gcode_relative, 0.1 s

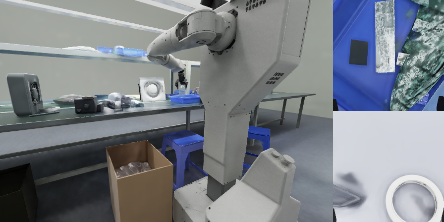R 945 -254 595, 83 9 -54, 11 -99 0, 89. L 712 -185 149, 32 -30 -90, -72 -70 -3, 82. Camera -498 652 206, 86 -47 -20, -48 -88 0

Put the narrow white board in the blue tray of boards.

T1 G91 G1 X0.0 Y0.0 Z0.0 A0.0 B0.0 C0.0 S89.7
T2 G91 G1 X0.5 Y3.1 Z5.0 A0.2 B0.0 C0.3 S90.0
